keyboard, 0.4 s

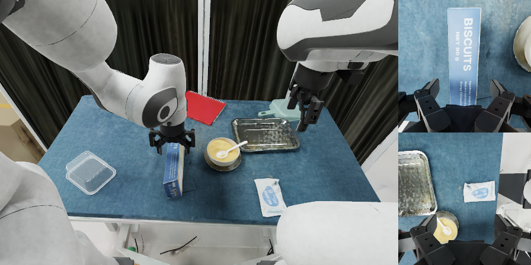R 263 393 455, 0 100 -2, -3 -2 -100, 85. L -70 579 488, 0 100 0, 100 0 0, 76. Camera 686, 2 71 71, 100 -2 0

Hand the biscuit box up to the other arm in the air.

L> a2 f12 x1
